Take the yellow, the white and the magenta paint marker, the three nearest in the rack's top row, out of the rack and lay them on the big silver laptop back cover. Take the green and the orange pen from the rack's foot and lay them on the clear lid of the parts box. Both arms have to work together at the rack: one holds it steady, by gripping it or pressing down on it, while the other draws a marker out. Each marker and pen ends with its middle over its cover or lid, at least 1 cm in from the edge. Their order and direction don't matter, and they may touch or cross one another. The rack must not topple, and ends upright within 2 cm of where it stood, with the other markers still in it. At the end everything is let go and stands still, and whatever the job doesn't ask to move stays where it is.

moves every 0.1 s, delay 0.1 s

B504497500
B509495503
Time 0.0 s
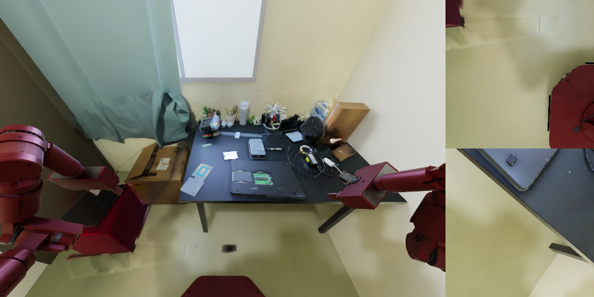C542 R604615325496588547575472559074e636615280 L398618320498598518600502501074e370606284 E500541

B513493505
B517492506
B518491506
B518491507
B517491507
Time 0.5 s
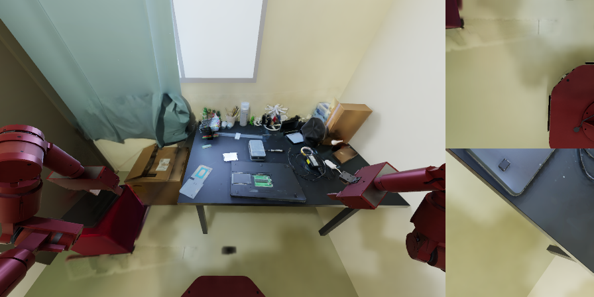C542 R602614323497588547576472558074e634613277 L397616322499598519600502499074e368605286 E500541

B517491507
B517491508
B517491508
B518490508
B518490508
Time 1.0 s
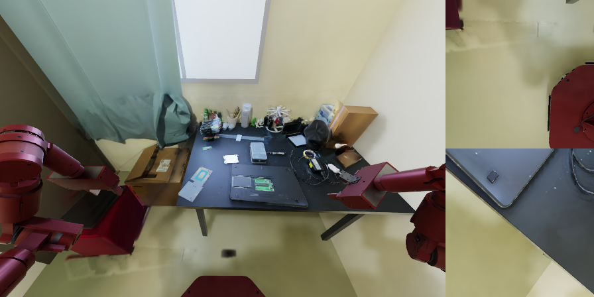C542 R603615324497588547576472558074e635615277 L398618322499598519600502499074e368606287 E500541

B518490507
B518491507
B517491507
B517491507
B517491507
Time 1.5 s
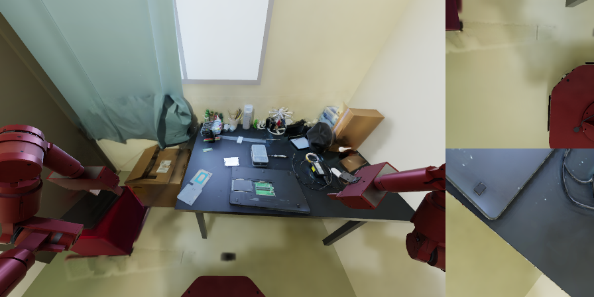C542 R598611326497588547577472557074e629611279 L393614327499598519600502498074e363602291 E500541

B517491507
B518491508
B518491508
B518491508
B518491507
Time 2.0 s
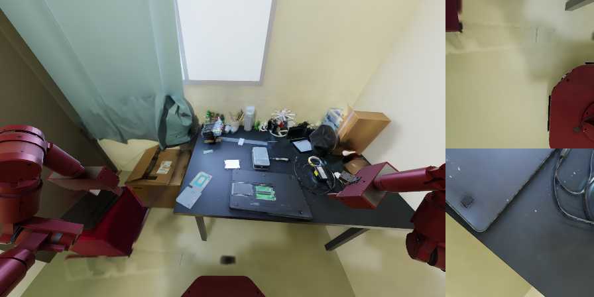C541 R602615330496588547576472558074e634615283 L397618327499598519600502500074e368606291 E500541

B517490507
B517490507
B517490507
B517491508
B518491508
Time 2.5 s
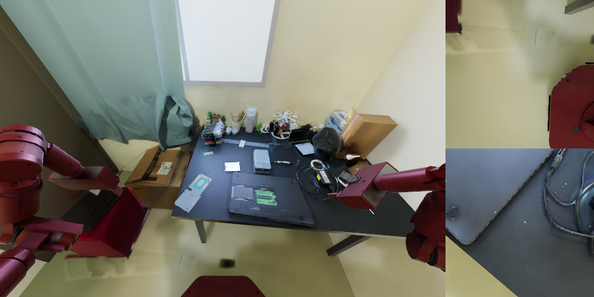C541 R602614325496588547576472558074e633613279 L396616323499598519600502500074e367605287 E500541

B518491507
B518491507
B517491507
B517491507
B517491507
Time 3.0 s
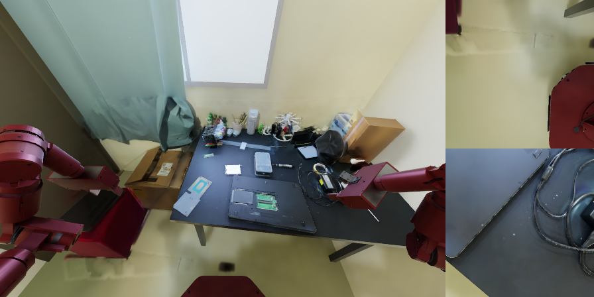C541 R603613326496588547575472559074e636613280 L398616321498598518600502501074e370604285 E500541

B517491508
B518490508
B518490508
B518490508
B517491507
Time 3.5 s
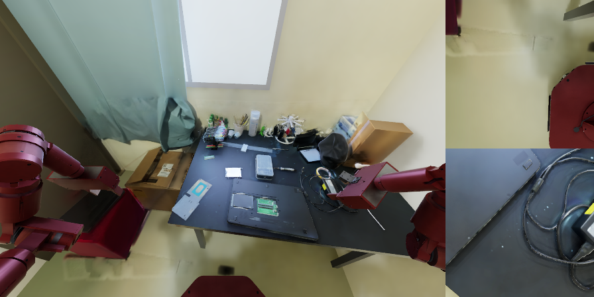C542 R603618323497588547576472558074e634617276 L397620321499598519600502500074e368609285 E500541

B517491507
B517491507
B517491507
B518491507
B518491507
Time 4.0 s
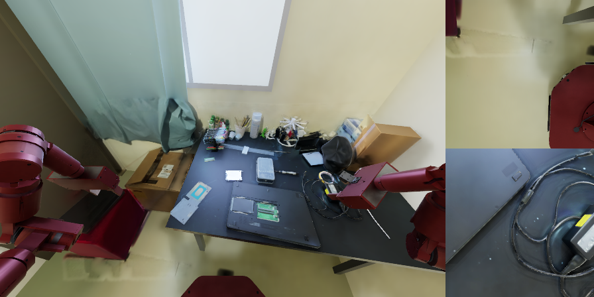C541 R603612323497588547577472558074e634611276 L397614323499598519600502499074e368603287 E500541

B518490508
B517490508
B517490507
B517491507
B517491507
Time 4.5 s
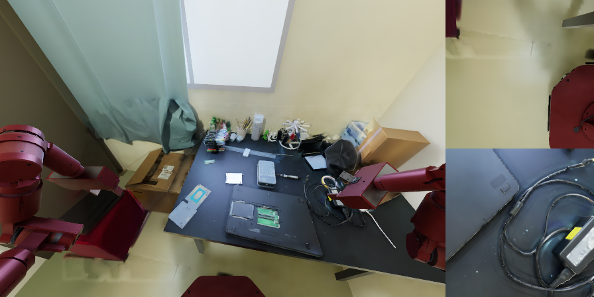C541 R603615325496588547576472559074e635614279 L397617322498598518600502500074e368606286 E500541

B517491507
B517491508
B517491508
B518491508
B518490507
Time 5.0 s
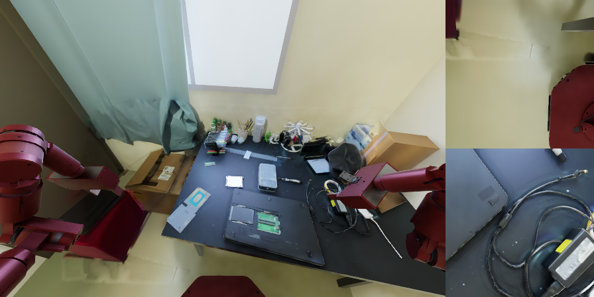C543 R602614322496588547576472559074e634613276 L396616319498598519600502500074e367605283 E500541

B518490507
B518490507
B517491507
B517491508
B517491508
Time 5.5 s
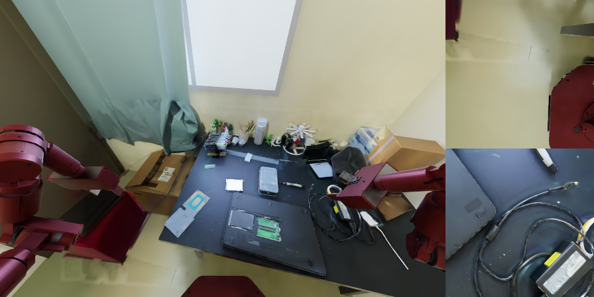C542 R603613325496588547576472559074e635612278 L397615322498598519600502500074e368604286 E500541

B517491508
B517490507
B517490507
B517490507
B518491507
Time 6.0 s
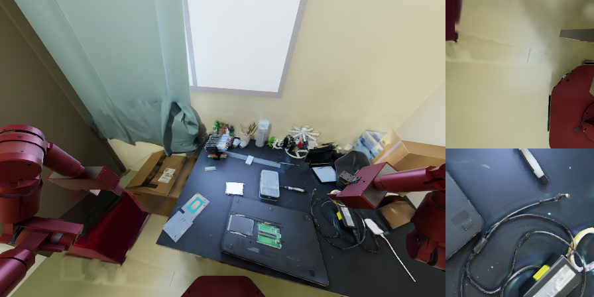C542 R601616325496588547576472559074e633615279 L396618321498598518600502501074e367607285 E500541

B518491508
B518491508
B517491507
B517490507
B517490507
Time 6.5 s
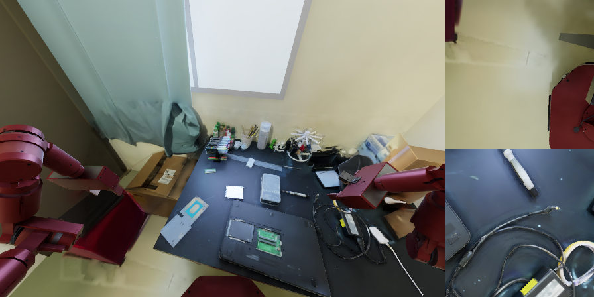C541 R606615324496588547576472558074e638614278 L400617322499598519600502500074e371606286 E500541

B517490507
B517491507
B517491508
B517491508
B518491508
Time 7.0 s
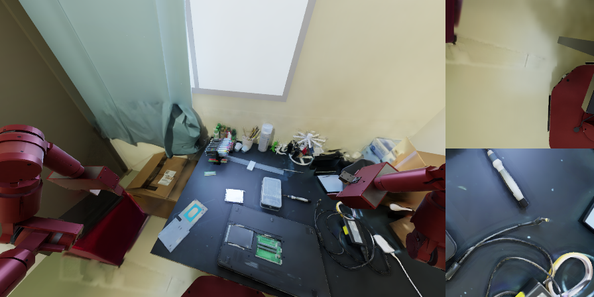C541 R601615322497588547577472557074e632615275 L396618322499598519600502499074e366606286 E500541

B518490507
B518490507
B517490507
B517491507
B517491508
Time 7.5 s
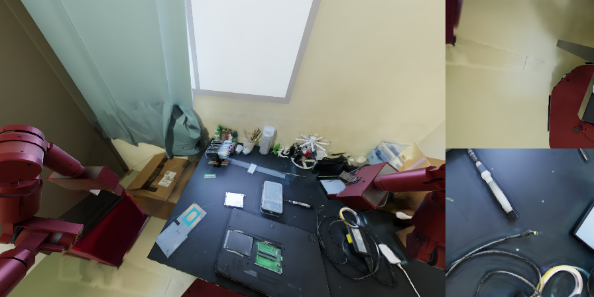C541 R608614325497588547576472558074e639614278 L402616323499598519600502499074e373605288 E500541

B517491507
B517491508
B517490508
B517490507
B517490507
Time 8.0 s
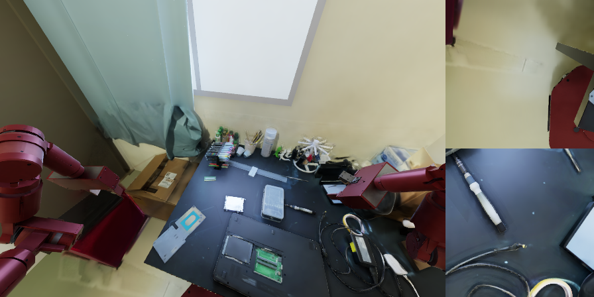C542 R600613321497588547577472558074e632613275 L395615321499598519600502499074e366604285 E500541

B518490507
B518491507
B513493505
B508495503
hold
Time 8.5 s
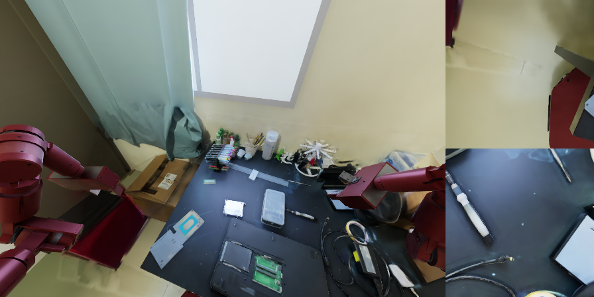C542 R604611327497588547576472558074e635611280 L398614325499598519600502500074e369602289 E500541

hold
hold
hold
R490502505502497500460 L511500509501498497460
R479503510504494499460 L522500517501495494460
R468505516506491498471 L534500526502493490471e506493508
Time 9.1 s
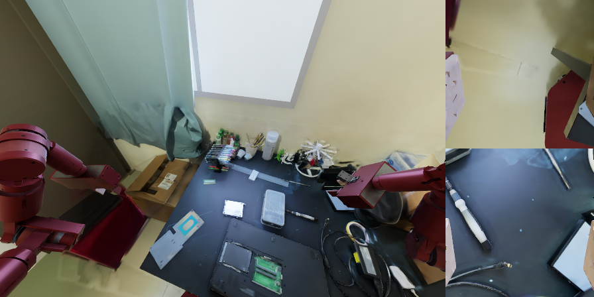C542 R600612329495587550574470560038e633612280 L402614328502598519600498503038e371602290 E500541

R461506519507488498483 L541500533503492488483e508493509
R455506522508487499493 L545500536503491487494
R451506524509486499500 L549500538503490487500
R449507524510485498500 L550499539503490486500
R450507523510486498500 L550499539504490486500
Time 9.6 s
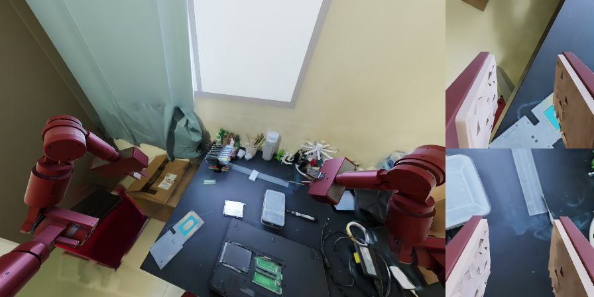C542 R579614340486579559558458570022e626616281 L424614345519595526595476519022e379601295 E500541

R450508523509486498500 L550500539504490486500
R450507524509486498500e476511498 L550500538503491486500
R450507524509486499500e475511497 L550499538503491486500
R449507523509486499500 L550499539503490486500
R450507523509486498500 L550499539504490486500
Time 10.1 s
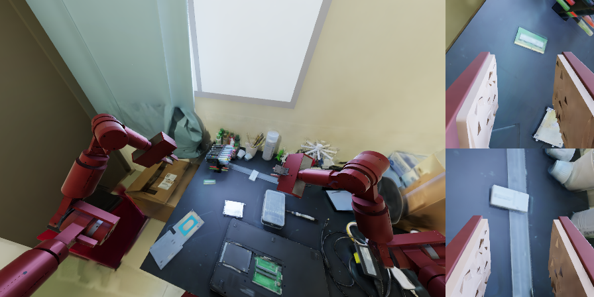C542 R552618353471569567537444574022e615621281 L450614366538585537580450533022e394602298 E500541

R450507523509486498500 L550499538504490486500
R450507523509486498500e478504501 L550500538503490486500
R450507523510485498500e476504501 L550500539503490486500
R452506522509486499500 L549500538503491487500
R455506520508488499500 L548501536503491487500
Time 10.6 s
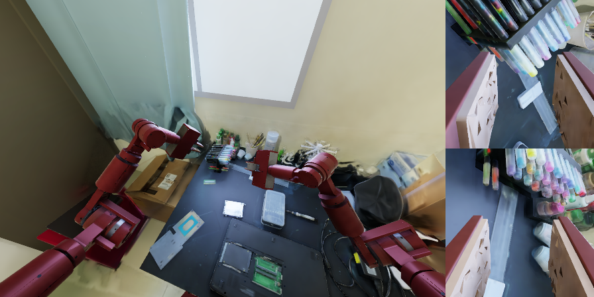C542 R526622365456558568515430570022e605622282 L476614387550571550557430543022e410602299 E500541

R461505519506490499500 L540510531503493490500e519491503
R466506518505492499500e478499503 L533519527502495493500e514490503
R473507516504494500500e477501499 L522522521501497496500
R478509513502496501500 L517522515
R485508512 L511520510
